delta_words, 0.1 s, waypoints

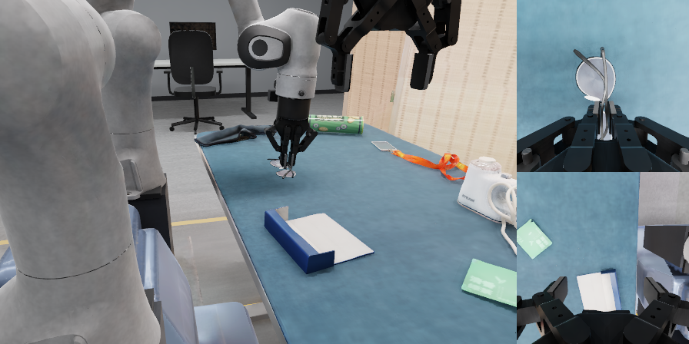R 132 51 387, 0 100 -1, -97 -1 -24, 85. L 72 290 813, -7 100 -1, 98 7 19, 9. Camera 353, 0 37 93, 100 0 0

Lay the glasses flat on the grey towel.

L left 2 up 10 tipaway 0 close 9
